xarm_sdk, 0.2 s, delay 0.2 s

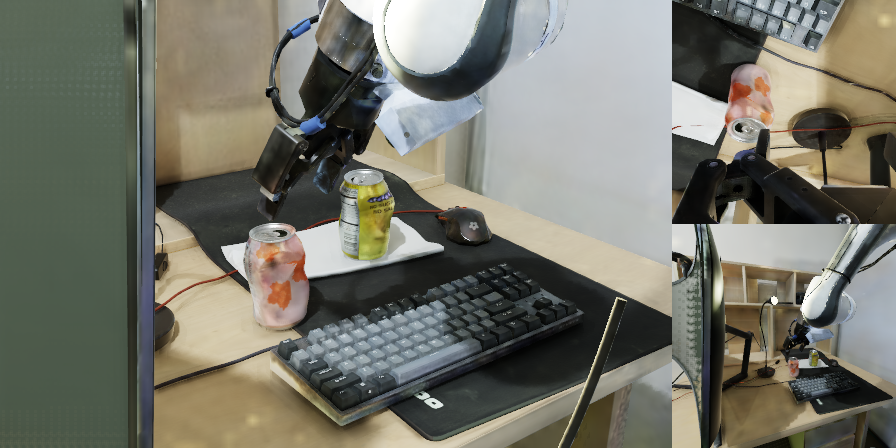R 501 269 201, 40 19 -90, -44 90 -1, 88. Camera -197 609 484, 81 -45 -37, -48 -87 0
arm.set_servo_cartesian([501.4, 268.6, 200.5, -179.2, 26.3, -153.3])
arm.set_gripper_position(845)

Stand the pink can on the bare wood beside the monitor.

arm.set_servo_cartesian([525.6, 237.1, 209.6, -179.7, 21.9, -156.4])
arm.set_gripper_position(849)
